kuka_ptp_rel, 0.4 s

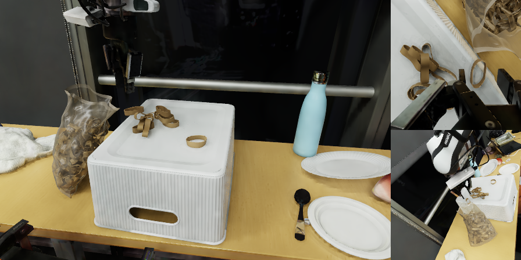R joints 4 26 3 -99 0 125 40, 653 82 242, -2 3 -100, 54 84 1, 45. Camera 88 -268 443, 86 25 -45, 29 -96 1

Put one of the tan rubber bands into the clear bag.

PTP_REL {A1 0.04, A2 1.64, A3 -0.30, A4 1.12, A5 -0.01, A6 0.96, A7 1.16}
GRIP(44.8)
